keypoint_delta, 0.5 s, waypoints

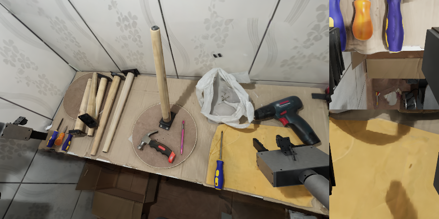R 212 575 110, -10 77 63, 99 4 11, 61. L -635 518 166, 2 100 9, 98 0 -22, 50. Camera 681, -19 90 40, 98 21 0

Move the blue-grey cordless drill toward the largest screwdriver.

R630534552457471504467467544 L500500500504500499496500501
